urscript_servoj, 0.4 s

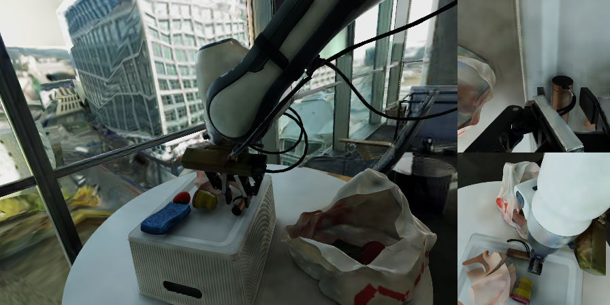R joints 32 19 -14 -115 -7 138 81, 601 173 193, 12 -12 -99, 84 54 4, 40. Camera 175 449 498, 80 -50 -34, -56 -82 -11
servoj([0.5504, 0.3349, -0.2381, -2.0062, -0.1201, 2.4168, 1.4103])
rq_move(135)

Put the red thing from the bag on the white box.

servoj([0.5580, 0.1799, -0.2764, -2.1458, -0.1657, 2.3611, 1.6213])
rq_move(115)
